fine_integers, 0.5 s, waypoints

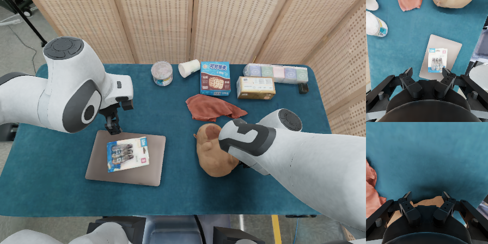R 384 -200 46, -4 16 -99, -96 -28 0, 85. L 406 245 223, 0 0 -100, -95 -30 0, 85. Camera 173 3 832, 37 3 -93, 11 -99 1
38393,-20011,4586,-24217,18244,2030,8456,40620,24533,22342,25315,-18575,-50,8486

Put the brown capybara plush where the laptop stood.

39332,-23428,13104,-24157,18269,2068,8495,40625,24535,22356,25314,-18579,-51,8477
